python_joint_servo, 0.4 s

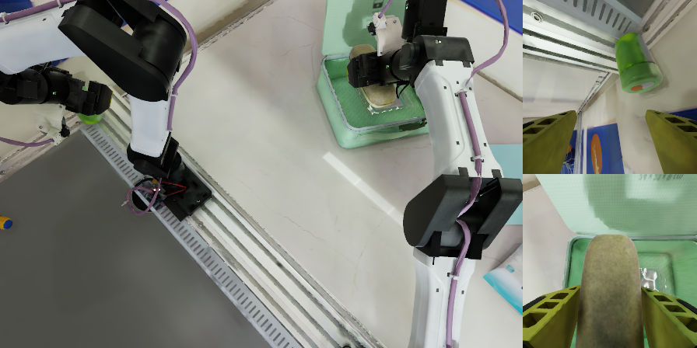R joints 43 149 150 -53 -10 -13, 454 145 123, 32 53 -78, 85 -52 0, 63. L joints 125 73 51 -67 39 -80, -24 526 134, 50 37 -79, -47 88 11, 82. Camera -89 -55 692, 31 30 -90, 71 -70 1
right.servo_j([0.743, 2.609, 2.610, -0.921, -0.170, -0.223])
right.gripper.move(0.063)
left.servo_j([2.184, 1.279, 0.883, -1.170, 0.673, -1.400])
left.gripper.move(0.082)

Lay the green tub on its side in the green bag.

right.servo_j([0.744, 2.598, 2.592, -0.909, -0.175, -0.224])
right.gripper.move(0.059)
left.servo_j([2.372, 1.394, 0.782, -0.966, 0.782, -1.588])
